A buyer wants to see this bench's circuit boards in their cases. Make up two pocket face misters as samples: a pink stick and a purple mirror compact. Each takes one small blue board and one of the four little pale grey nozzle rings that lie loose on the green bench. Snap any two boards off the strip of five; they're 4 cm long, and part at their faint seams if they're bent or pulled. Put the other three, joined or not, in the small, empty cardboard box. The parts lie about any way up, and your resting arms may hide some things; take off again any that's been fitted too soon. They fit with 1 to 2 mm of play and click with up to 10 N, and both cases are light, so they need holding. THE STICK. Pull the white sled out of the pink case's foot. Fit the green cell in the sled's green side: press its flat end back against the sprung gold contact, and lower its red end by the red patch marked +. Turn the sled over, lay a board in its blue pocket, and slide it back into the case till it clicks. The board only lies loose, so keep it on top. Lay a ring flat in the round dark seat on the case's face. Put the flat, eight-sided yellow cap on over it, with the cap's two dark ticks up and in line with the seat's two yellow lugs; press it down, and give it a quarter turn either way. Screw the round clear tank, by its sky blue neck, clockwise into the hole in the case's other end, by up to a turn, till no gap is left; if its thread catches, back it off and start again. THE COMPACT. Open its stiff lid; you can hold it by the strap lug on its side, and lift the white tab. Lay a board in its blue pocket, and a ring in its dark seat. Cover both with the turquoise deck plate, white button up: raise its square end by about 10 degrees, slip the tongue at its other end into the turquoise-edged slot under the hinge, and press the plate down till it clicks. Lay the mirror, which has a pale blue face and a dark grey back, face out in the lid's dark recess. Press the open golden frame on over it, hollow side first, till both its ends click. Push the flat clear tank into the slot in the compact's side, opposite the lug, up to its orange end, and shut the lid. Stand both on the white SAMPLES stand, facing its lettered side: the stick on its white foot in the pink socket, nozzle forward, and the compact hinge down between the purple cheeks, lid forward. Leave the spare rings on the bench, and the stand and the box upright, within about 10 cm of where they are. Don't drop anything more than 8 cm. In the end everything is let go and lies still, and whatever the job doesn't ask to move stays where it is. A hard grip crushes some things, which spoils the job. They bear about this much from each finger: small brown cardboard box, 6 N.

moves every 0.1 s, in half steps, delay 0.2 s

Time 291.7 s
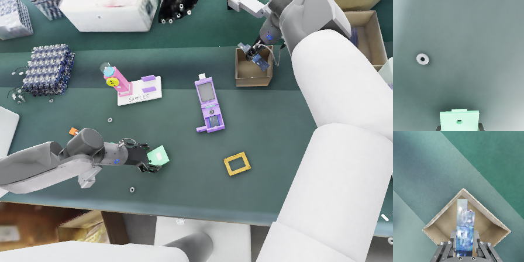C568 R517663368479594527580500561025e534575274 L434679291532594512460501592060e341602257

L566500497502526500490e553476563
L570500497502528500490e561464569
L564500501502526502490
L560502501502524502490
L558502499502524502490
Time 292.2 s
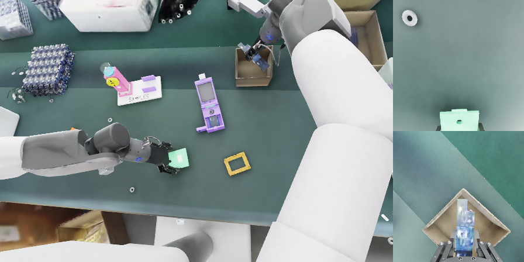C568 R517663368479594527580500561025e534575274 L451679289534594505483501599060e354598272

L552502499502520500490e560464543
L536502502502514500490e544462534
L522506507504512502490
L522510503502510502490
L520510501500508502490
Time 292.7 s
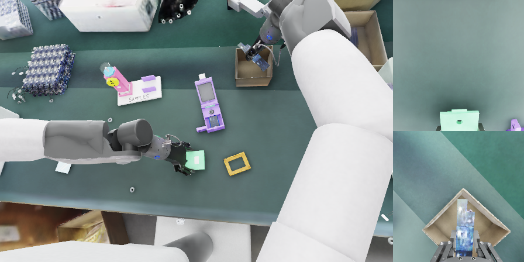C568 R517663368479594527580500561025e534575274 L464680288535594499501500600060e368592282

L516508503500506500490
L514508503502506500490e523482513
L506506504e517480511
L502506506
L500510506
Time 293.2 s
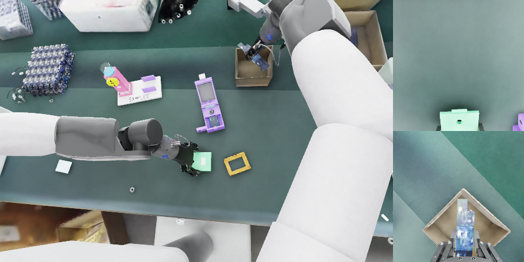C568 R517663368479594527580500561025e534575274 L468682287534594497507501600060e373590284

L502512502
L502512500
L500510500e508492504
L500508502e508490506
L498504506
